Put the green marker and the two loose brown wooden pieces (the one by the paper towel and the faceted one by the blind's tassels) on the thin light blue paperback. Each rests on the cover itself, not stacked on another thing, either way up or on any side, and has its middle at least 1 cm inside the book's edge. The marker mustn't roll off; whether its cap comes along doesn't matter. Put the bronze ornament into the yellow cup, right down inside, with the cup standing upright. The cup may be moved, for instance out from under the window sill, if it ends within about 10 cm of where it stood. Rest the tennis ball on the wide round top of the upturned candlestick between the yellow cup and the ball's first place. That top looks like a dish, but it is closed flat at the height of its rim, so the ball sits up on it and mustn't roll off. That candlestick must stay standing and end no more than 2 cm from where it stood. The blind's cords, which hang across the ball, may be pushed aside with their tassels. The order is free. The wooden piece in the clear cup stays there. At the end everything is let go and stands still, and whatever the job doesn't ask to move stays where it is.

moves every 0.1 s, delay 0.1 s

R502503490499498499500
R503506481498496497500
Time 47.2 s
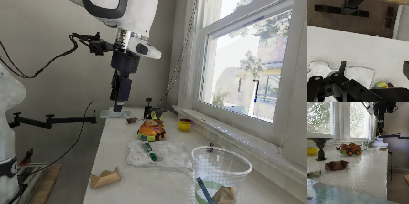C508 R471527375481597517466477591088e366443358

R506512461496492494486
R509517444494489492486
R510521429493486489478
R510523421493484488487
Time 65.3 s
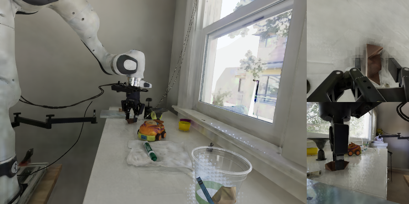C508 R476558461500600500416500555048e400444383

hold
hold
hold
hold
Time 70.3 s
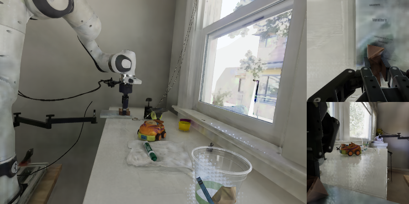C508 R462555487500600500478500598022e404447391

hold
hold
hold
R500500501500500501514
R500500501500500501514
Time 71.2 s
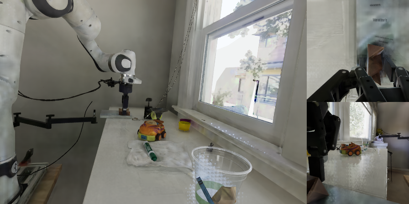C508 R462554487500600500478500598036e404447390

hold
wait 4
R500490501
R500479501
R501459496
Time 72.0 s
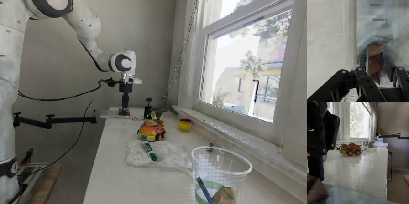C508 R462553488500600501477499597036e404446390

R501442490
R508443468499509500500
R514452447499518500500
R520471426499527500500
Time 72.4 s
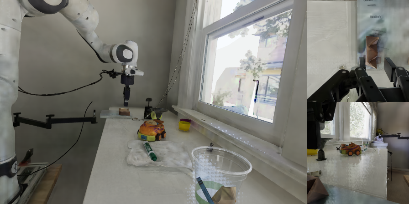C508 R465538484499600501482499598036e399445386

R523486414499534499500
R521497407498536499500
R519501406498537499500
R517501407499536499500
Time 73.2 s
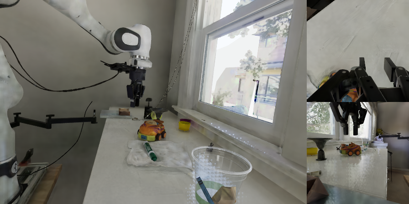C508 R483535433498600500546501589036e384441373

R519501414500536498500
R520501415500536498500
R522502415500536498500
R523502415499537498500
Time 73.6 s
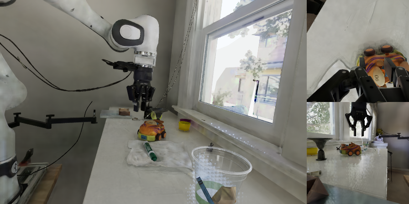C508 R490534407498600501573501568036e380441370

R524503415498538498500
R522506423498537498500
R521510431497535498500
R518520446497524498500
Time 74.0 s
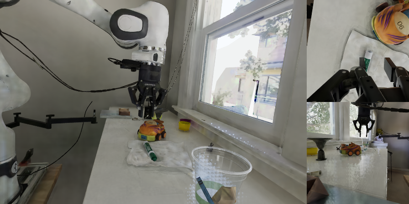C508 R496534384499600503592500539036e381441369

R516530458497514499500
R511533474497508499500
R507532485497505500500
R504523492497503499500
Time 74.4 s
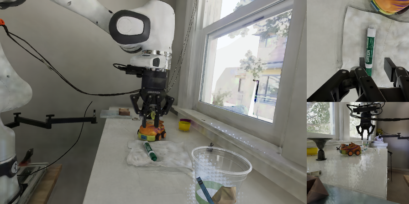C508 R500542375499600503596500529036e385441368

R502513495497502499500
R502507495497502498500
R501504495497502498500
R501503495497502498500
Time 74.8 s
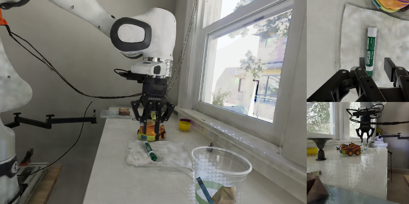C508 R500544374499600503596501528036e387441368

R501504495497502498500
R500503496498502499500
R499502498
hold
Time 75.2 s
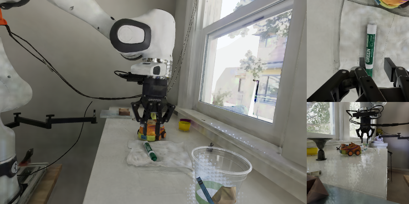C508 R500545373500600500596500527036e387441368

hold
hold
hold
R500510500
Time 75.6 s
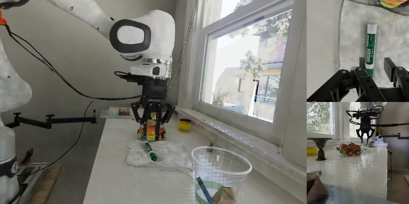C508 R500545373500600500596500527036e387441368

R500520500
R500530500
R501536500
R502533500
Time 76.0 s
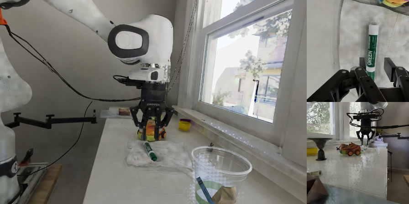C508 R500551373501600500596499526036e388441368

R503529500
R503519500
R504511500
R503505500
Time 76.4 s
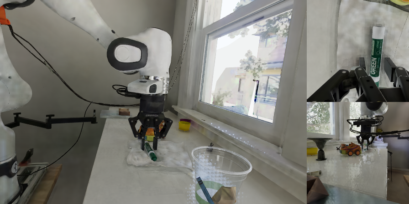C508 R500557373500600500596500526036e391441368

R503502500
R503502500
R503502500
R503502500
R503502500
R503502500
R503501500
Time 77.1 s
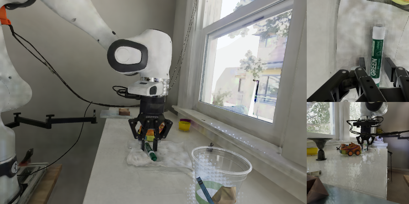C508 R500558373500600500596500526036e392441368

R503500500
R502499500
hold
hold
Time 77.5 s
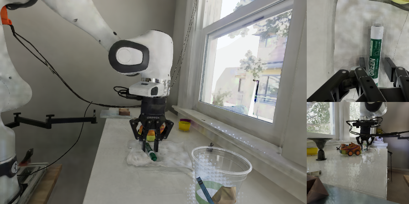C508 R501558373500600500596500526036e392441368

hold
hold
hold
R499499500500500500465
R499499500500500500465
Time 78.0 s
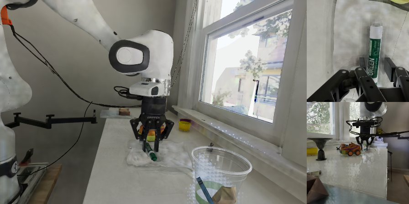C508 R501558373500600500596500526032e393441368

R499499500500500500469
R499499500500500500478
R499499500500500500484
R499499500500500500484
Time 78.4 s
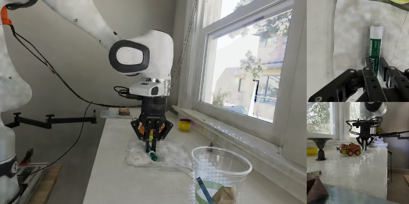C508 R501558373500600500596500526017e392441368

R499499500500500500484
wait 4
R499488500
R499477500
R498453500
R497434501
R493420512
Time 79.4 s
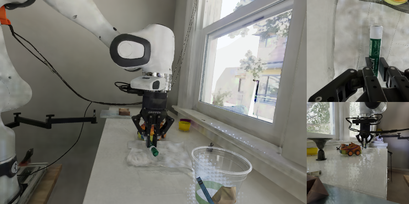C508 R501550373500600500596500527017e389441368

R489415524
R482433547500488500490
R478453566500477501490
R474477581500470501490
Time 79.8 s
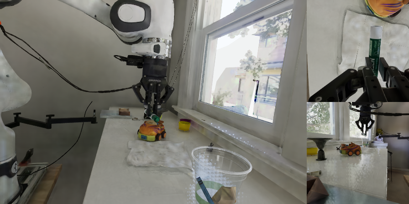C508 R498527382501600500593499536017e380441369

R472493588500468502490
R472501589500468502490
R472502589501469502490
R472502588501469502490
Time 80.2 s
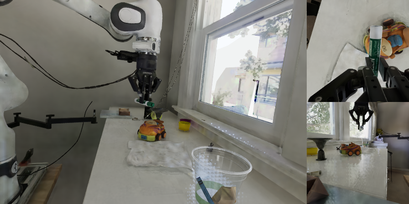C508 R490525409501600499577500564017e377441369

R474501589501469502490
R476502590501469502490
R477502591501468502490
R479503592501468503490
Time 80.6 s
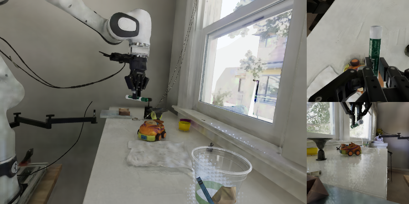C508 R481524435502600499553499585017e379441372

R480503593501469503490
R480504594500469503490
R480504595500469503490
R481504594499468503490
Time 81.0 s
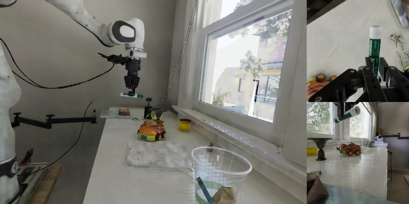C508 R472524461502600501523498597017e387442377

R482504593498467502490
R484510590498467502490
R485516588498466502490
R490539569499476502490
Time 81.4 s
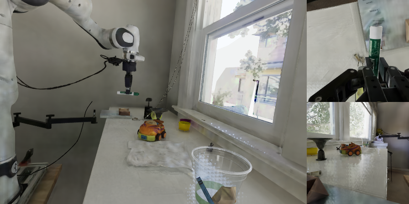C508 R465525487502600501490499600017e398445386

R494560551499486502490
R496568530499493502490
R494568517500497500490
R491555509
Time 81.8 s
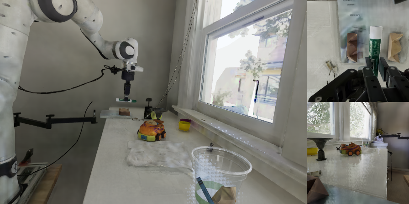C508 R462542498498600499478500598017e407449394

R488542504
R490529502
R493522502
R497515502
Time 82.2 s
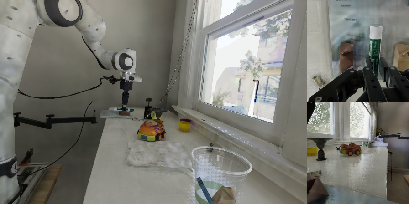C508 R459552498498600499477500597017e409450396

R499510503
R499507503
R500505504
R500505503
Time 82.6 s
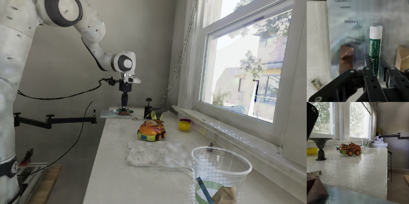C508 R459554498498600499477500597017e409450396

R500505503
R499505503
R499504502
R499502501
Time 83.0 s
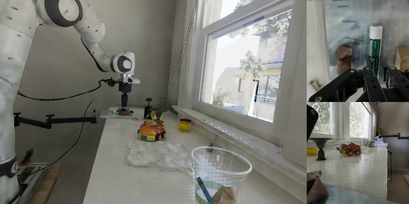C508 R459555498500600500478500598017e409450396

hold
hold
hold
R500500500500500501514
